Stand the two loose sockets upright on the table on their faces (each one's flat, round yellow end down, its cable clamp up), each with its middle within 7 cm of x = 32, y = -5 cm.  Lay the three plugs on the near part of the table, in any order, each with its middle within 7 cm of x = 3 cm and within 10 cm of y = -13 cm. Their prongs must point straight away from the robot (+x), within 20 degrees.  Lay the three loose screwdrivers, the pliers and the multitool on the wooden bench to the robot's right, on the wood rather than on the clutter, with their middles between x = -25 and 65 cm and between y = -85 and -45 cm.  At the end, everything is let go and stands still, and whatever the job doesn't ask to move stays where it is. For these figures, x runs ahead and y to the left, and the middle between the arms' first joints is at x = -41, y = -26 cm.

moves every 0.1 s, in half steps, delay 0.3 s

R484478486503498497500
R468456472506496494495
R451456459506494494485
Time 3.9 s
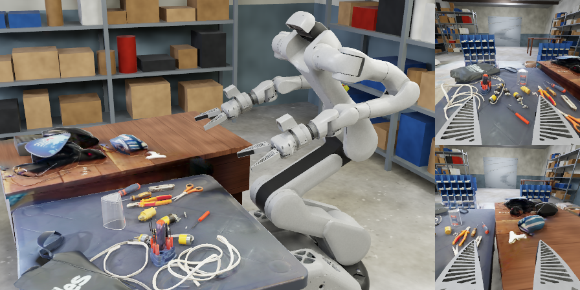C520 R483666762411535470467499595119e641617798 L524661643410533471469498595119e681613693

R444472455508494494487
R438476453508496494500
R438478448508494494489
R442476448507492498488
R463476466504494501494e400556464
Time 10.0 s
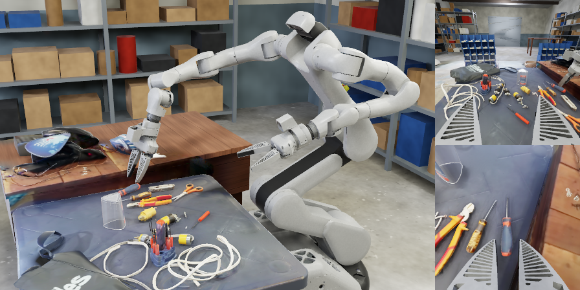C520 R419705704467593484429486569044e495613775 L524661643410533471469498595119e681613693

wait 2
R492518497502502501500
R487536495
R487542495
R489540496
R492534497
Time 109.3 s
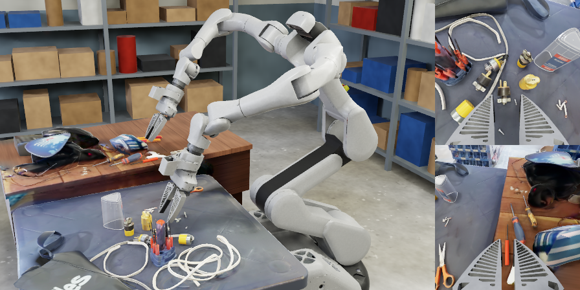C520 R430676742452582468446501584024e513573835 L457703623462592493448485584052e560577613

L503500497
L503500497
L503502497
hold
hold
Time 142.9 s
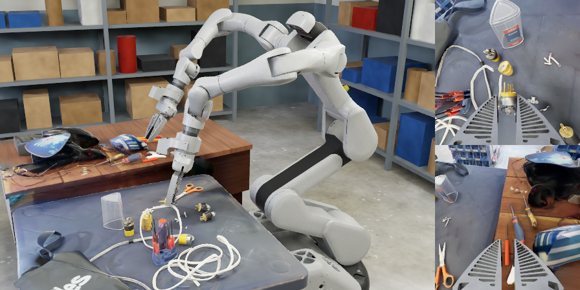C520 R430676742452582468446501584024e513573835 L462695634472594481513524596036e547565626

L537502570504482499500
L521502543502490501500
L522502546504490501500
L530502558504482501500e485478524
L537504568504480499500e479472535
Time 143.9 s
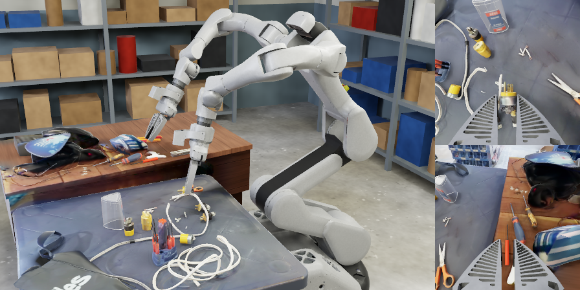C520 R430676742452582468446501584024e513573835 L475696658477595477489521597036e543562631

L511506542501492504500
L527524550502486501500e475496546
L532528554503486499500e472498554
L519530543501490503500
L515538531499492502500
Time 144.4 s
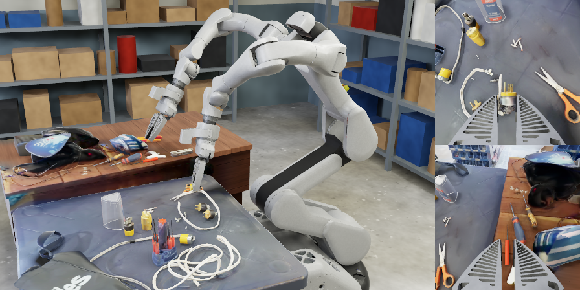C520 R430676742452582468446501584024e513573835 L482699670479595476478520595036e538560640

L519542524501492498500e480518538
L510526514501494498500e485502535
L497516508499496502500
L495518502
L501524503500496500500
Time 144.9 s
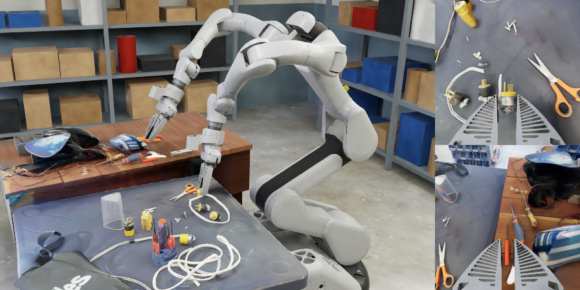C520 R430676742452582468446501584024e513573835 L488708678482595475470519594036e533563649

L499520502
L498516499502496501500
L498510499
L496508499e497498514
L496510499e496500518
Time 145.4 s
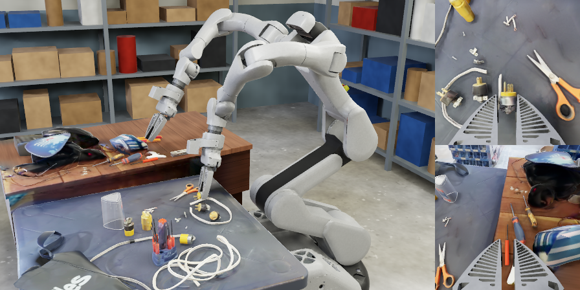C520 R430676742452582468446501584024e513573835 L488712679482595474468519593036e531566653

L494508500
L496510499
L498508499500498500515
L498506499500498500515
L500502500500498500510
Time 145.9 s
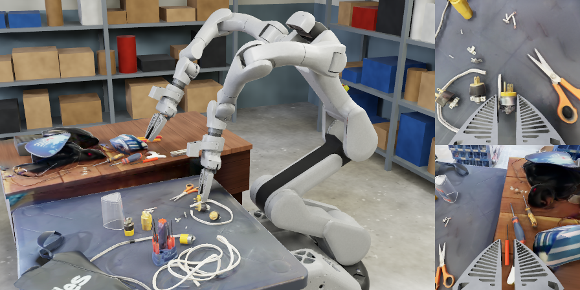C520 R430676742452582468446501584024e513573835 L487715679482595474468519593036e531566654

hold
hold
hold
hold
hold
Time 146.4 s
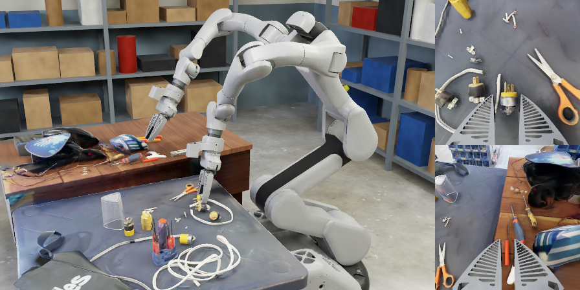C520 R430676742452582468446501584024e513573835 L487715679482595474467519593050e531567655

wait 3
L502466501498504499500
L505432504496506499500
L516436478492512493500
L526458450487518489500
L529470442487518489500
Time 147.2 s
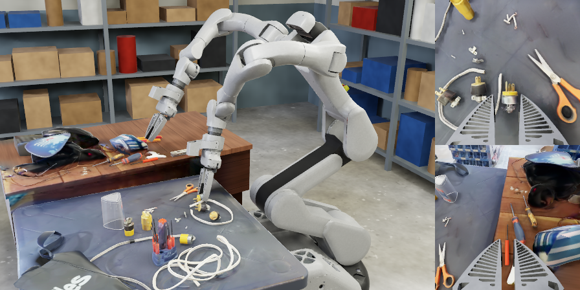C520 R430676742452582468446501584024e513573835 L488712679482595473468520593050e531564655

L513480469486546485500
L502490488485574476500
L499494497485584471500e495470566
L499494497485584471500e496474571
L494492498485586471500
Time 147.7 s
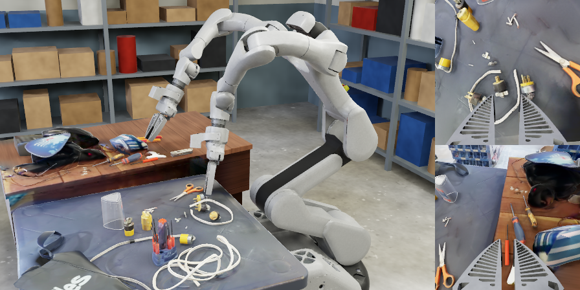C520 R430676742452582468446501584024e513573835 L493704671485594468496532595050e534555655

L500494494485584471500
L503494492485582471500
L505496493483582471500
L505498493483582471500
L510500495485580471500e501498504
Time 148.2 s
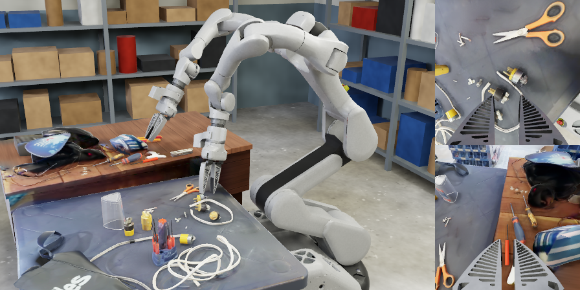C520 R430676742452582468446501584024e513573835 L493704672485594469570532564050e533551668

L510498497485582471500e505488510
L508498496484584469500
L518492473483562475500
L528486452485536482500
L523486449488520487500e508484494
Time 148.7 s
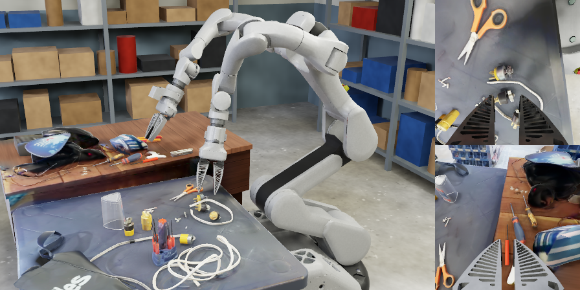C520 R430676742452582468446501584024e513573835 L493704670485593468599514497050e533550671

L509492474493512495500e504492489
L511498476497508497500
L510498467495508496500
L510498472495508496500
L507498479497506497500
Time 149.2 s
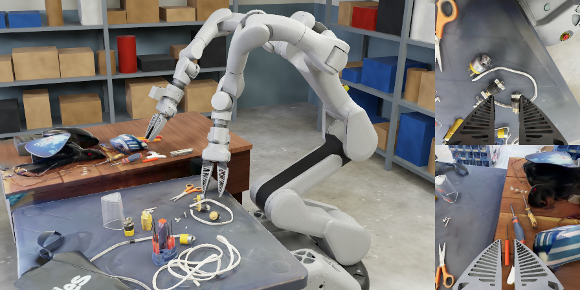C520 R430676742452582468446501584024e513573835 L499702661489592462596500471050e535546674

L506498483497506497500
L503498486497506497500
L502498488
L501498490
L503498491498504499500
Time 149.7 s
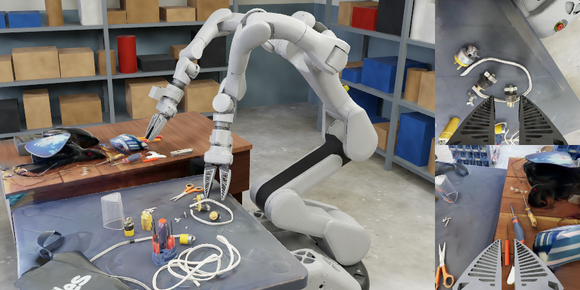C520 R430676742452582468446501584024e513573835 L501702654490591459594495466050e535545674

L501498490498506499500
L501500492
L497500497
L496498501
L496498501
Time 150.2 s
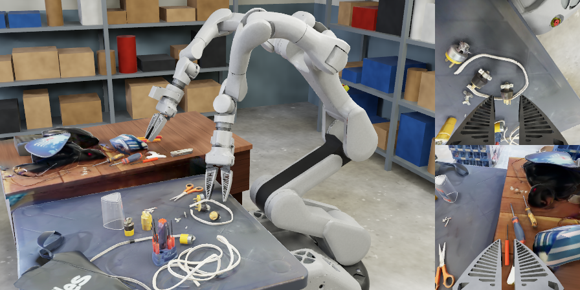C520 R430676742452582468446501584024e513573835 L503702651491590458593493464050e535545674

L496498501
L496498501
hold
hold
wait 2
L498522489
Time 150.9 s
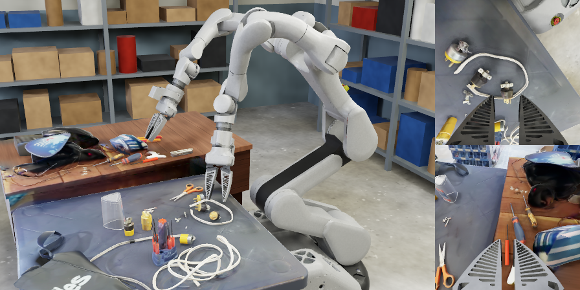C520 R430676742452582468446501584024e513573835 L502702651490590458593493463050e535545674

L494544476499500497500
L495552477
L498550482
L498542487
L500534489
L500522494e493520485
L501512498e496514486
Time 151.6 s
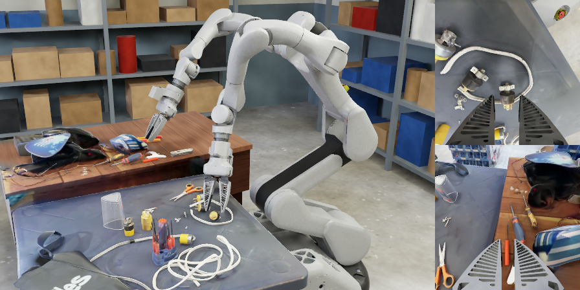C520 R430676742452582468446501584024e513573835 L501711646491590458593492463050e532552672

L501504496500496500495
L499500497500498500495
L499500497499498502492
L501500498497498501492
L503500497498500499492
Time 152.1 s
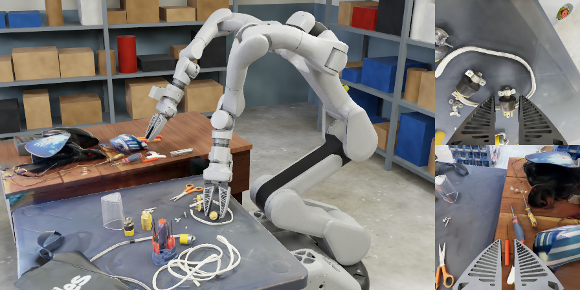C520 R430676742452582468446501584024e513573835 L501715645491591459593493463047e531556670

L504502499501500498492
L503500499500500500492
L500500500500500500492
L498500499500500500495
L500500500500500500495
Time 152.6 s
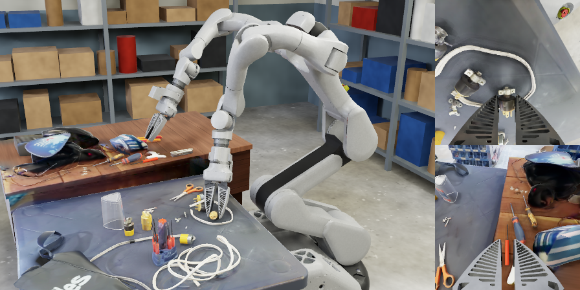C520 R430676742452582468446501584024e513573835 L501715645491590458593493464034e531556670

L500484500500500500506
L500470500
L499458502
L500452500
L500468500
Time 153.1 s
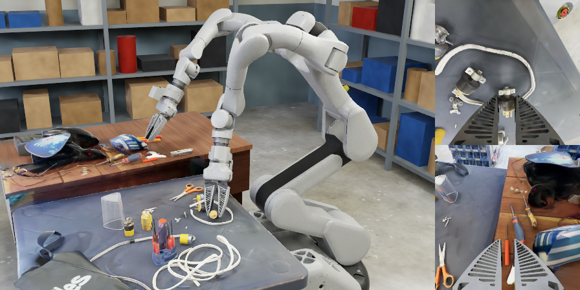C520 R430676742452582468446501584024e513573835 L501713645491590458593493463033e531555670

L500488500
L504500501
L506500502
L506500502
hold
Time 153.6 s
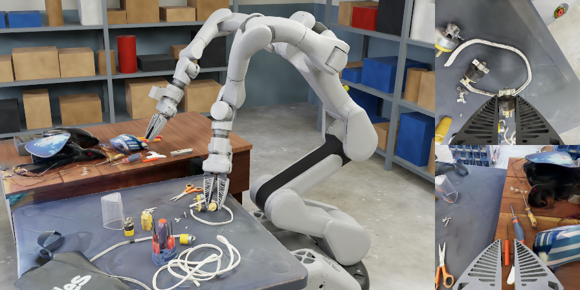C520 R430676742452582468446501584024e513573835 L500706644490590458593493463033e534549670

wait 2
L502504505505510491508
L503510510510522483500
L497508509512528483500
L497506509514528484500
L497504508514528484500
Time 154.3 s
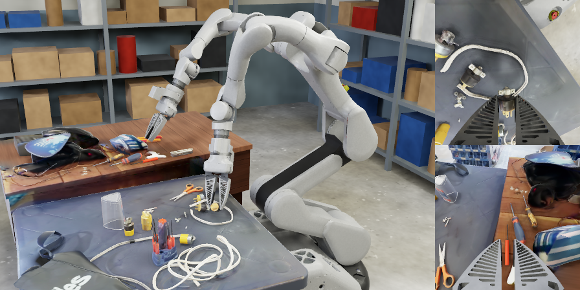C520 R430676742452582468446501584024e513573835 L502707645493592461590489459033e534548669

L495504507514528486500
L496506505514530486500e505508451
L497506503514530486500e506514443
L502512505516526485500
L502512505518528485500
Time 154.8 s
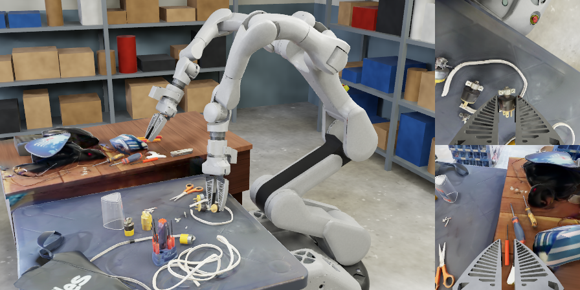C520 R430676742452582468446501584024e513573835 L502709648499596473574483435033e535547664

L501512503517530487500
L501514504517528489500e503530455
L502516501516528491500e503536450
L506520496516524491500
L503514499511516493500
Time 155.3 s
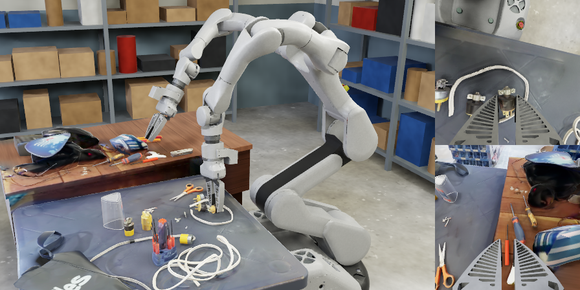C520 R430676742452582468446501584024e513573835 L502711649506599487552486416033e536551654

L500512500503506497500
L498514499e502518482
L498514499e504518478
L501516492
L496512492
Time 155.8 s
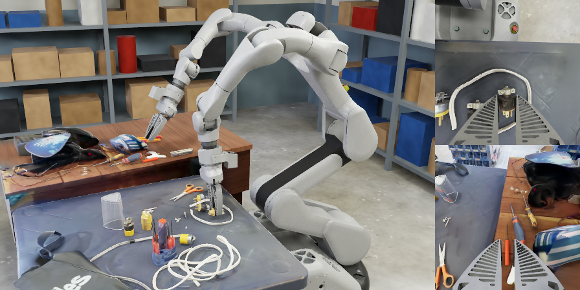C520 R430676742452582468446501584024e513573835 L503713650510599495538491408033e536557648

L494506494499500502515
L494506494499500502515
L495504496499500502510
L495504496
L495502496
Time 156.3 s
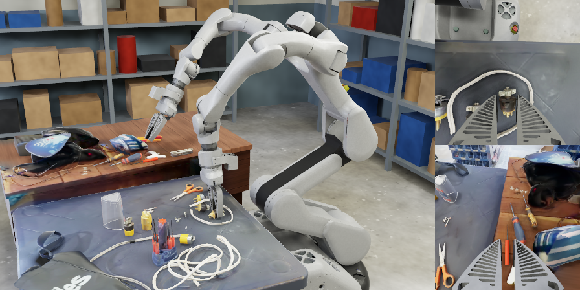C520 R430676742452582468446501584024e513573835 L503715650510599495538491408043e536559646

hold
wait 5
L500470500498504499500
L500438500496508501500
L496438524490520499495
L491454550485528499495
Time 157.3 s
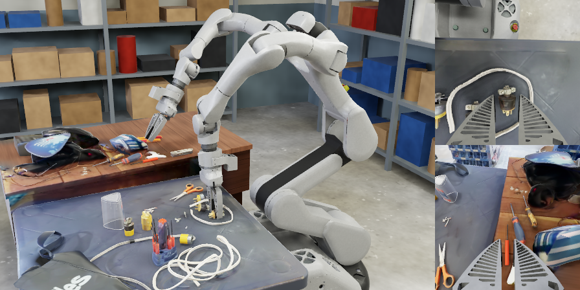C520 R430676742452582468446501584024e513573835 L502715649510599494538491408048e536558646

L493476561482534496495e483490560
L493488557480534495495e480504563
L496498554481532493495
L496500554481532493495
L496500554484532492495
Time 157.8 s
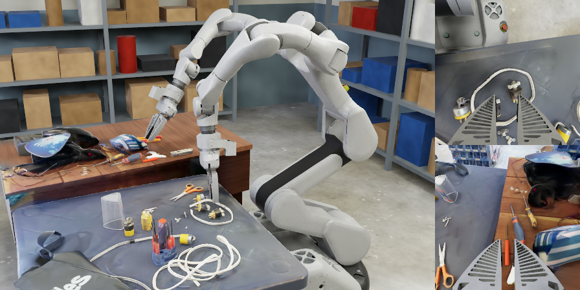C520 R430676742452582468446501584024e513573835 L500704658508598481518480404041e535552656

L500502549486526491495
L500502540488520492495
L501504534492516493495
L503504529493512495495e493526519
L503504522493510495495e493524508
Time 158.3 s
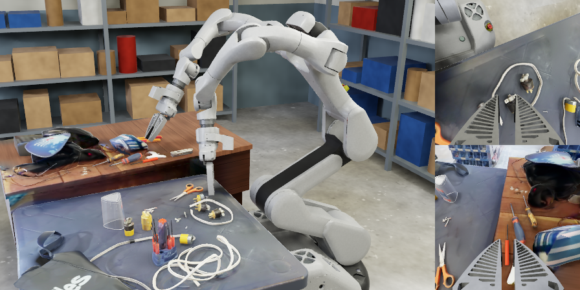C520 R430676742452582468446501584024e513573835 L497704669506594465492466406030e531556672

L503506516495508496495
L502504513497506497495
L500502513497506497500
L500502513497506497500
L501502515497506497500
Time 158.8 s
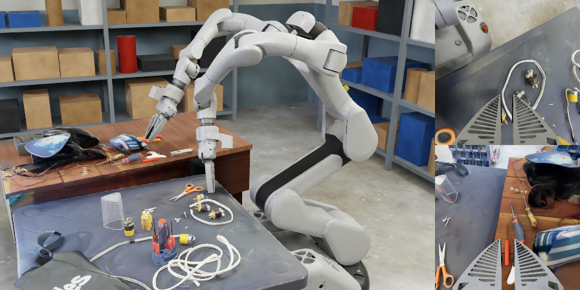C520 R430676742452582468446501584024e513573835 L497705675506591460483461410020e529562678

L502502513497504497500
L506500508
L506500506e498502493
L505498504e499502491
L504500499
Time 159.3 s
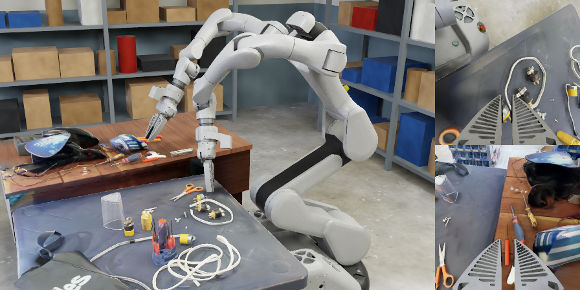C520 R430676742452582468446501584024e513573835 L496706677505590457479459411018e529565682

hold
hold
hold
hold
hold
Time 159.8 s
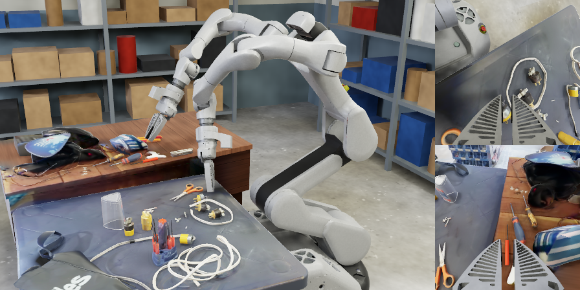C520 R430676742452582468446501584024e513573835 L497706678506590457479459411018e529566681

L500514494
L503528486
L505532485
L502530488
L500526489
L501524492
L500520494e497514484
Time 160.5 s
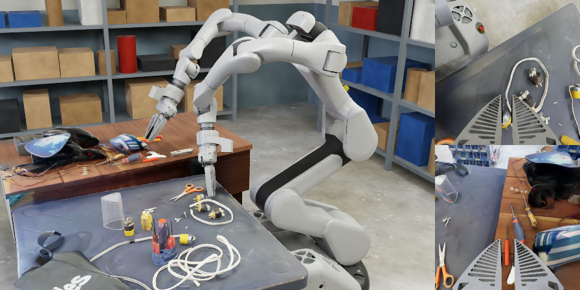C520 R430676742452582468446501584024e513573835 L497710675506590456477459412018e528568680

L500516494e498512482
L500512494
L499508497
L498504499501500503493
L498502499501500503493
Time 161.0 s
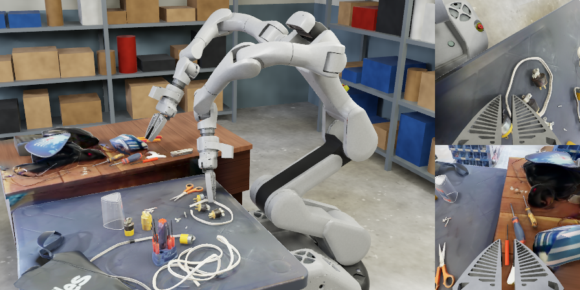C520 R430676742452582468446501584024e513573835 L498715673506590457478459412018e527572678

L498500499500500500491
L496500501500500500493
L500500500500500500495
hold
hold
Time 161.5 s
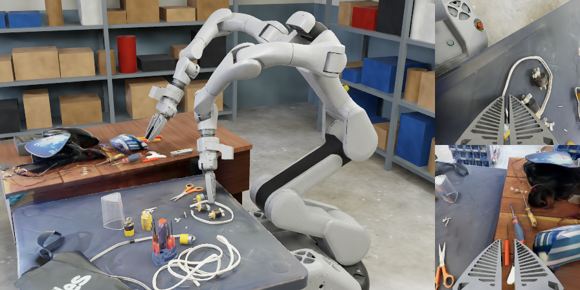C520 R430676742452582468446501584024e513573835 L497715673505590457478459412005e527572678

L498500499500500500514
L498490499500500500496
L498480499500500500495
L501468498
L501460496
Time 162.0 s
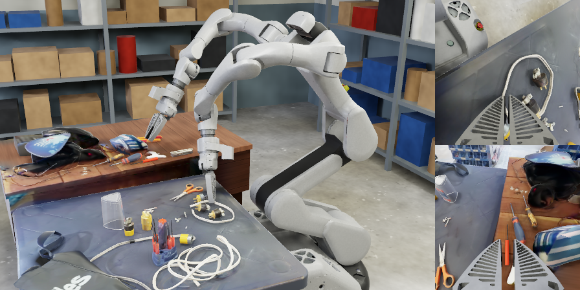C520 R430676742452582468446501584024e513573835 L497715673505590457477459412006e527572678

L499454496
L499450496
L501468496
L503486499
L504496501
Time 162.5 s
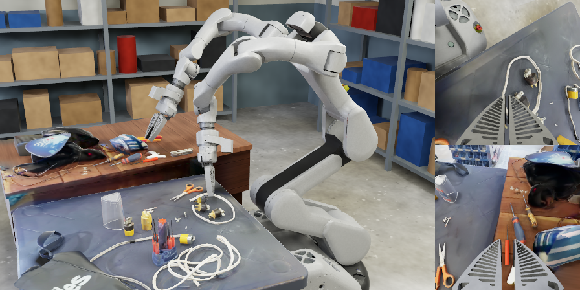C520 R430676742452582468446501584024e513573835 L497707672505590457478459412005e528566676

L504498501
L504498501
L504498501
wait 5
L502484488
L502470477
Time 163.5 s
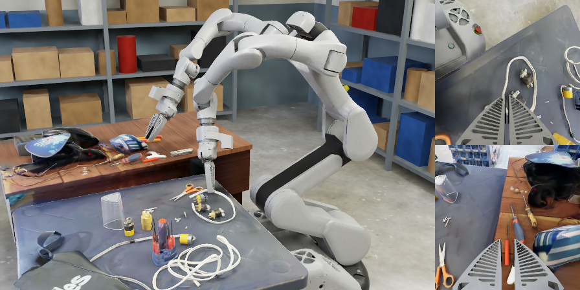C520 R430676742452582468446501584024e513573835 L497704672505590457477459412005e529563675

L499460466
L499456461
L498456457e517452483
L497458454e518454485
L494460457
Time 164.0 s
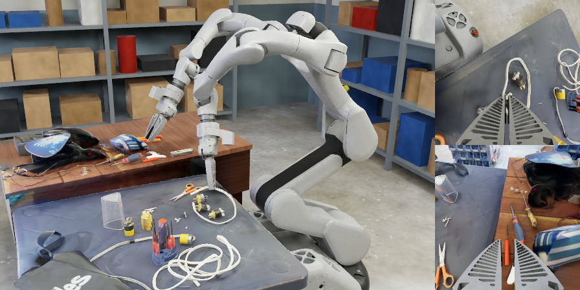C520 R430676742452582468446501584024e513573835 L498698667506590457477459412005e530558672

L496466456
L497478467
L497488478
L497492484
L498494487
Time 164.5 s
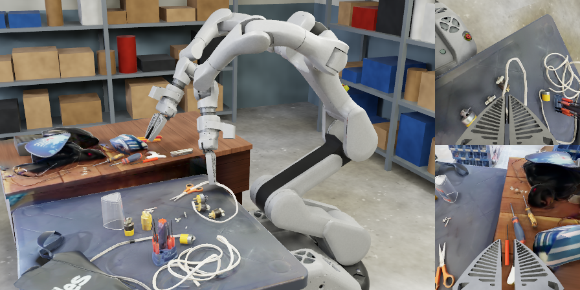C520 R430676742452582468446501584024e513573835 L498689657506590457477459412005e534549667

L498494487
L499494485
L498496487
L496498492
L498500495
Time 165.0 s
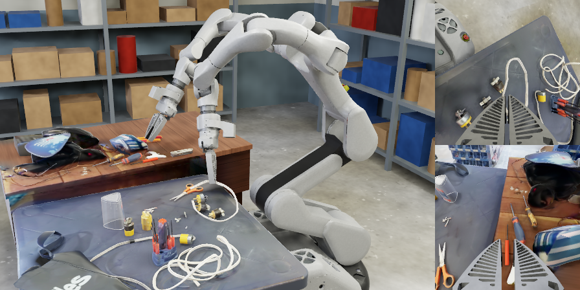C520 R430676742452582468446501584024e513573835 L498687654506590457478459411005e535547665

L497500497
L497500497
L497502497
hold
hold
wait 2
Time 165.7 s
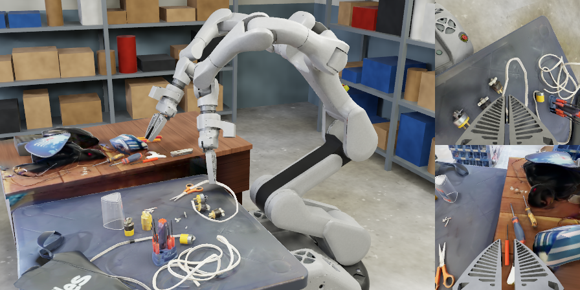C520 R430676742452582468446501584024e513573835 L498686653506590457477459412005e535546664

L497466497502504501496
L495432496502508501514
L486404486502514501496
L478396477502518501495
L465400462503520499500
L454408452504520499500e528480452
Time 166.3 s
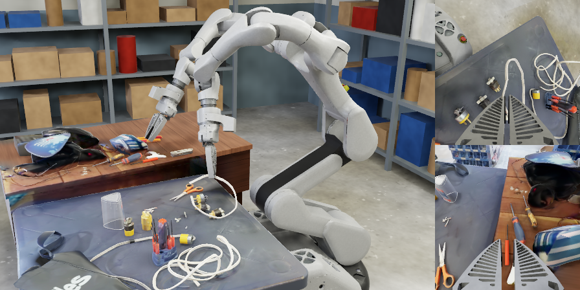C520 R430676742452582468446501584024e513573835 L497678652504590457474460412004e538541663

L500500500500500500500
L500500500500500500500
L487484500500508500500
L491484488
L500498500
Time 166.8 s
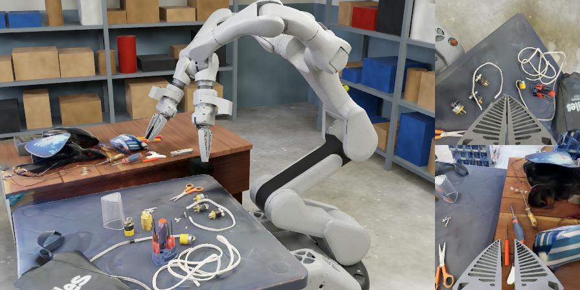C520 R430676742452582468446501584024e513573835 L491662647499591459463461415000e544534657

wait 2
L504522518500498500507
L509546535500494500507
L509546535500496500507
L509548535500496500509
L513558541500492500509
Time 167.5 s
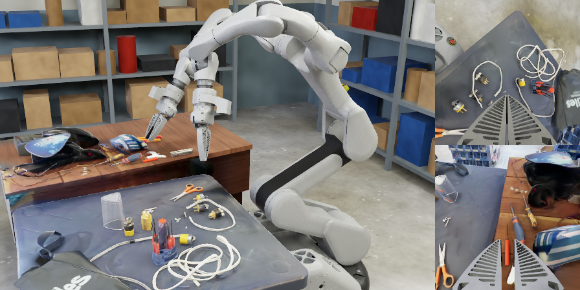C520 R430676742452582468446501584024e513573835 L490663648498591458463461416001e543535658

L514564543500492500505
L511544529
L511546527500496500507
L513558534498492499507
L516566540498492499500
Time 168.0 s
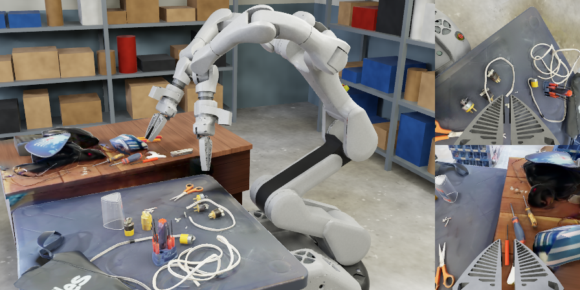C520 R430676742452582468446501584024e513573835 L492676657499591459467461414011e538541665

L508542524
L508540513500496500500
L507544511500494500500
L506544513
L507536511500496500500
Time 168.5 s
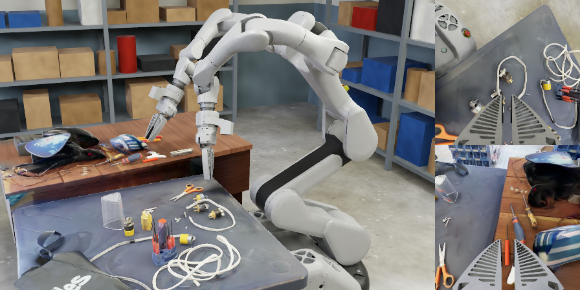C520 R430676742452582468446501584024e513573835 L494687664501591458471460413017e534548670

L504522506
L503518499
L502518494
L500518494499498502500
L499516496
